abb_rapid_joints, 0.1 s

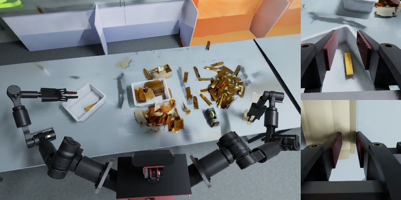R joints 87 -36 -55 -60 45 102 9, 350 -858 21, -13 -21 -97, -49 -84 25, 23. L joints 59 46 -124 -57 -88 103 70, 534 553 239, 28 -78 -56, -94 -34 0, 30. Camera -120 15 1313, 48 -2 -88, -5 -100 0
T_ROB_R: MoveAbsJ [86.7,-36.3,-55.4,-60.0,45.4,101.6,8.9], vmax, fine, tool0;
T_ROB_R: g_MoveTo 23.5;
T_ROB_L: MoveAbsJ [59.3,45.6,-123.6,-56.9,-87.6,102.6,69.9], vmax, fine, tool0;
T_ROB_L: g_MoveTo 30.2;

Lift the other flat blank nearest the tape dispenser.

T_ROB_R: MoveAbsJ [84.0,-36.8,-51.8,-58.7,47.9,100.3,6.9], vmax, fine, tool0;
T_ROB_R: g_MoveTo 27.8;
T_ROB_L: MoveAbsJ [59.3,45.7,-123.5,-56.9,-87.6,102.6,69.7], vmax, fine, tool0;
T_ROB_L: g_MoveTo 29.1;
